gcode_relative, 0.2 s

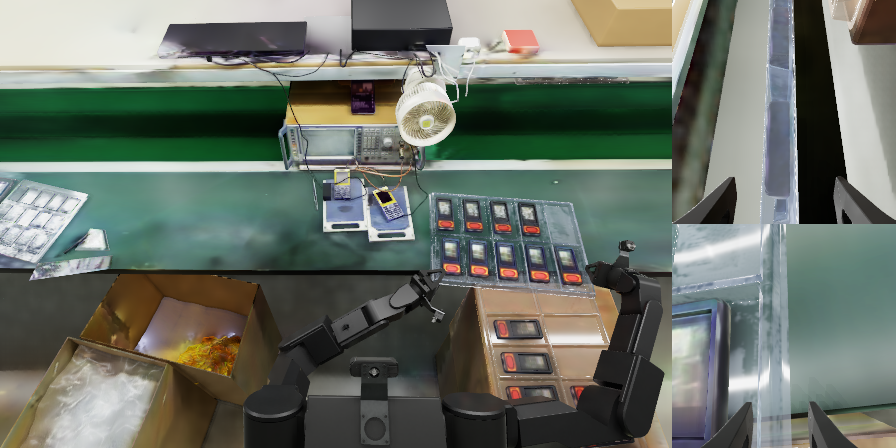R 454 -659 783, 68 10 -72, -10 -97 -23, 28. L 436 -219 766, 58 -82 0, -1 0 -100, 50. Camera -123 48 1860, 56 3 -83, 2 -100 -3

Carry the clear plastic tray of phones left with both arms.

T1 G91 G1 X0.0 Y0.0 Z0.0 A0.0 B0.0 C0.0 S28.2
T2 G91 G1 X0.0 Y-0.2 Z0.6 A0.0 B0.0 C0.0 S49.6
